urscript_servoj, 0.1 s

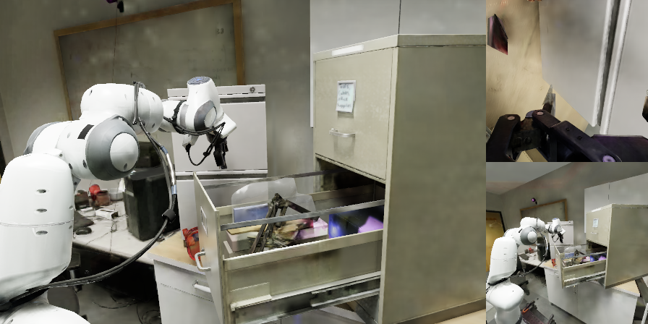R joints 10 15 0 -84 4 132 70, 762 140 412, 51 15 -85, 74 42 52, 87. Camera -173 -556 680, 81 54 -23, 54 -84 -5
servoj([0.1689, 0.2666, -0.0005, -1.4707, 0.0718, 2.2981, 1.2238])
rq_move(0)

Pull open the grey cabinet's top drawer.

servoj([0.0666, 0.2087, 0.0585, -1.4907, 0.3861, 2.4804, 0.9682])
